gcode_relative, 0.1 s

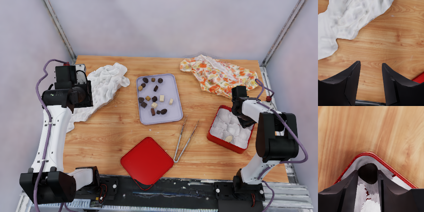R 315 -393 45, 17 -67 -72, -97 -24 -1, 30. L 288 335 239, 63 7 -77, 12 -99 0, 32. Camera -168 14 976, 51 3 -86, 4 -100 -1

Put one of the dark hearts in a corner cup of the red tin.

T1 G91 G1 X0.0 Y0.0 Z0.0 A0.0 B0.0 C0.0 S42.9
T2 G91 G1 X0.0 Y0.0 Z0.0 A0.0 B0.0 C0.0 S31.0
